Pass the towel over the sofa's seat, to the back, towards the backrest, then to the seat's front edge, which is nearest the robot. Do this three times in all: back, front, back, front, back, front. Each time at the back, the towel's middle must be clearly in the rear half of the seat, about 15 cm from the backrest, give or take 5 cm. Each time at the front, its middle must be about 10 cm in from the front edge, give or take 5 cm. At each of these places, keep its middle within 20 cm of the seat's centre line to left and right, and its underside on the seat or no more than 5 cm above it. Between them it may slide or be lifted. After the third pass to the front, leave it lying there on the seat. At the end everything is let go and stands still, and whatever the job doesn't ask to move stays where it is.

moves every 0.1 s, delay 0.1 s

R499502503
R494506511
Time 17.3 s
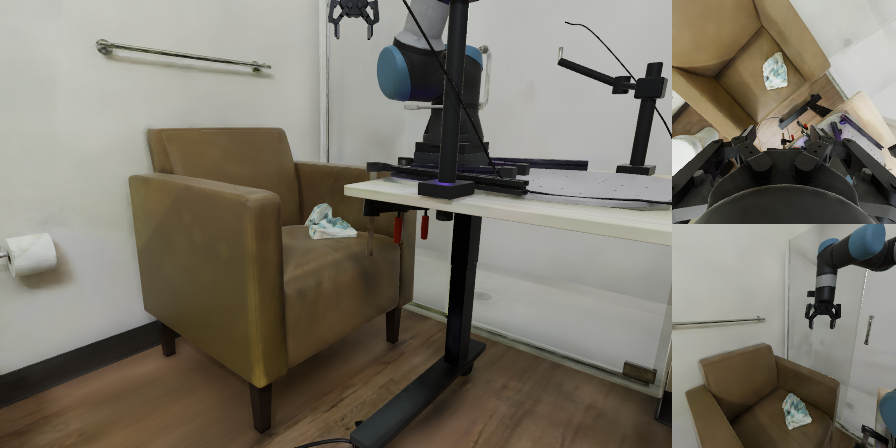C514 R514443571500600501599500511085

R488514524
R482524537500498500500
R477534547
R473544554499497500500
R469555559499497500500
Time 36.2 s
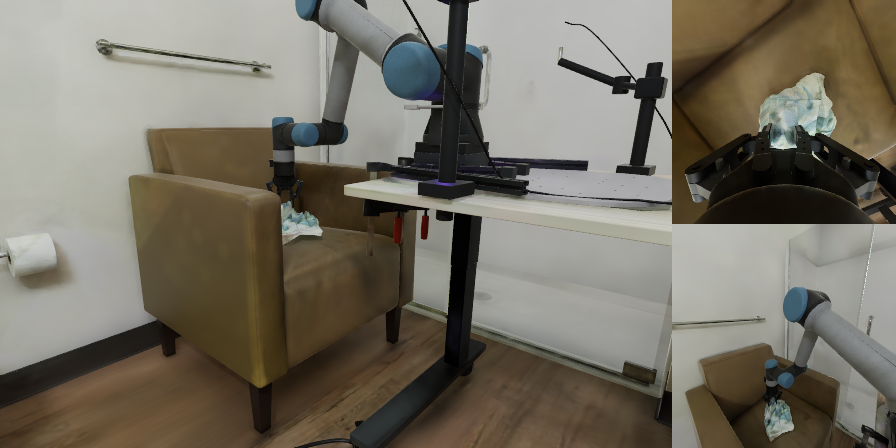C514 R455575607500600500597500526032

R491505506
R491505505
R491505506
R488505508
R488506509
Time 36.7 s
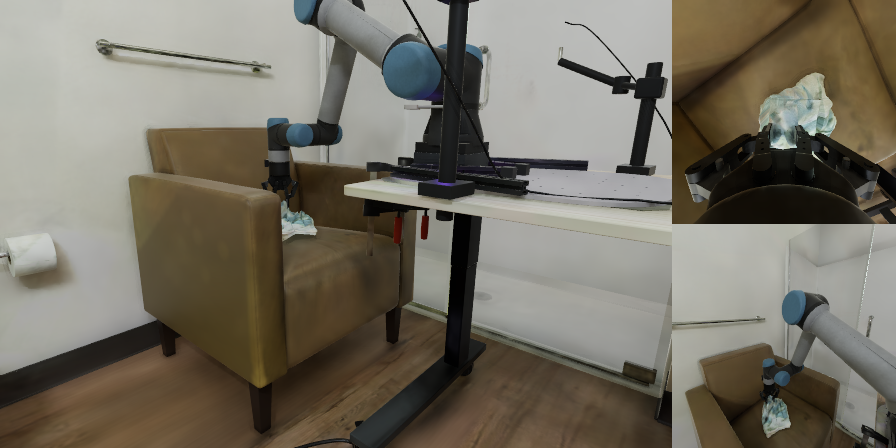C514 R450575612500600500597500526032

R488505508
R489506508
R489505507
R491505506
R492505505
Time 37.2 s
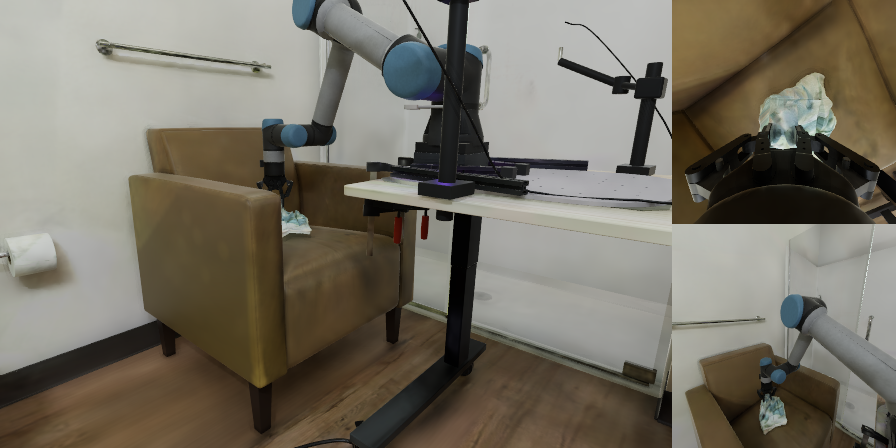C514 R445576616500600500597500526032

R493505504
R492506504
R493505503
R494506503
R495505502
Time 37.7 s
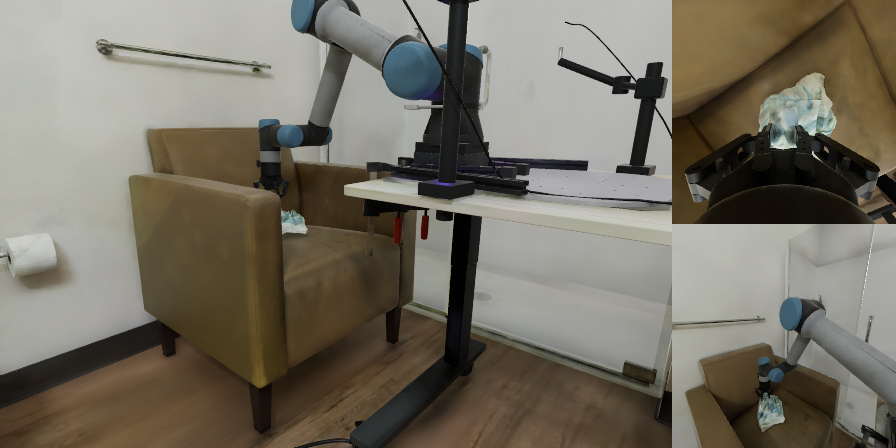C514 R442576619500600500597500526032

R495505502
R495505501
R496505501
R496505500
R497505500
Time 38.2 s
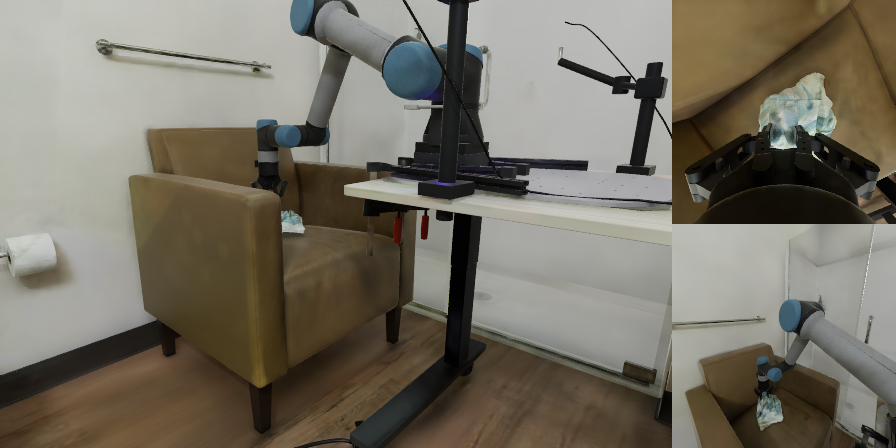C514 R440576621500600500597500526032

R497505500
R498505500
R498505500
R498505499
R498505499
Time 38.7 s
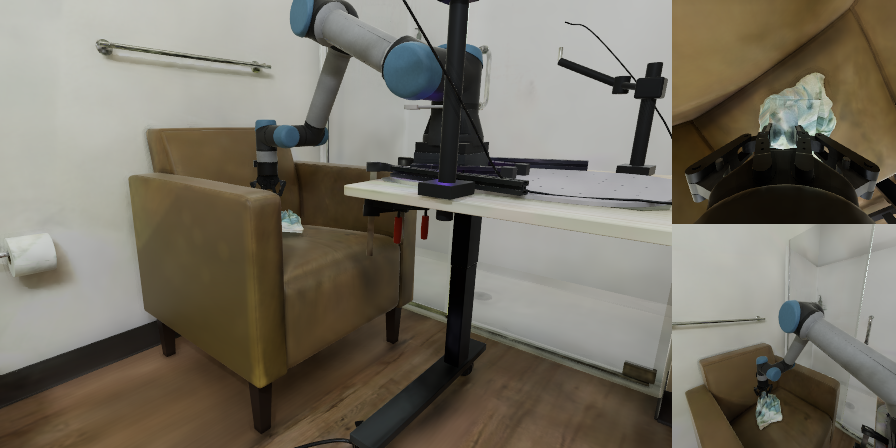C514 R439576623500600500597500526032

R498504499
R498505499
R498505499
R498505499
R498504499
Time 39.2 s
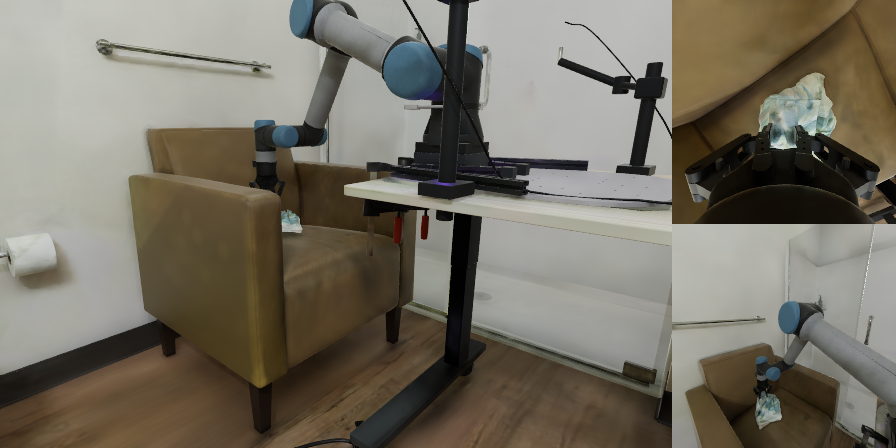C514 R438576623500600500597500526032

R498505499
R498505499
R498505499
R499504498
R500505497
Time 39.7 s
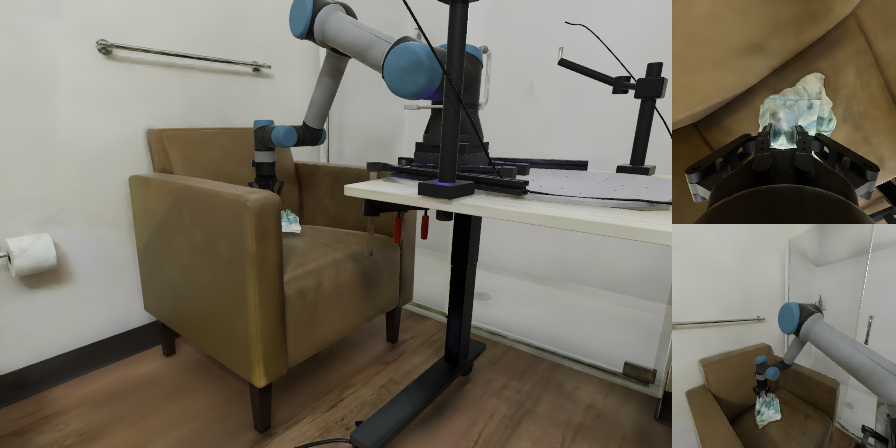C514 R437576624500600500597500526032

R501505497
R501505497
R500505497
R500503497
R500502499
hold
